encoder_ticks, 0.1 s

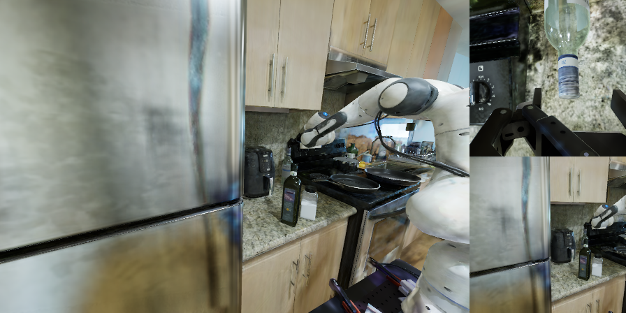R joints -33 20 19 -104 -16 173 8, 783 -197 322, 75 -16 -64, 21 98 0, 72. Camera -58 617 484, 91 -37 -21, -38 -93 0
1671,2272,2267,867,1871,4020,2138,72

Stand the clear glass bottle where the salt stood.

1682,2291,2256,883,1863,4025,2143,72
